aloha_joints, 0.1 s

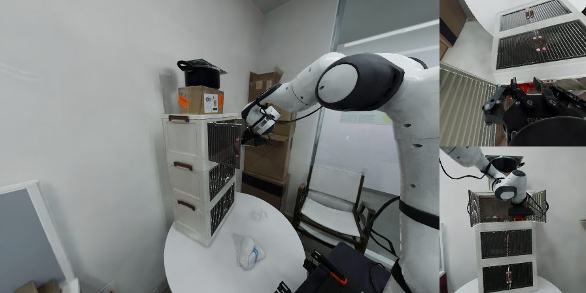R joints -4 17 -9 -102 55 148 -71, 758 -122 597, 67 24 -70, -31 95 3, 50. Camera 71 404 831, 84 -48 -26, -50 -87 -2
[-0.071, 0.304, -0.166, -1.784, 0.954, 2.583, -1.235, 0.57]

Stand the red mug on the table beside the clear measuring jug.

[0.015, 0.335, -0.207, -1.646, 0.768, 2.599, -0.961, 0.57]
